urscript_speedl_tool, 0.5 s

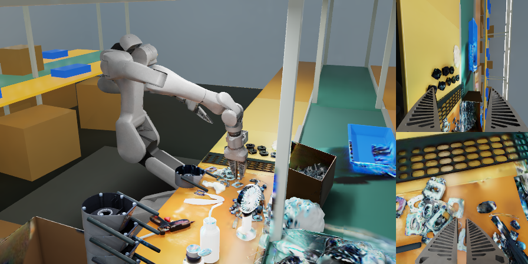R 188 788 1565, 13 97 22, 87 0 -50, 17. L 100 621 2020, 87 38 -31, 35 -93 -14, 119. Camera 813, 0 34 94, 100 0 0

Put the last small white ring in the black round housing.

speedl(in_tool([-0.005, -0.004, 0.016, 0.01, 0.00, 0.00]), a=5) # right
rq_move(231) # right
speedl(in_tool([0.000, 0.000, 0.000, 0.00, 0.00, 0.00]), a=5) # left
rq_move(3) # left
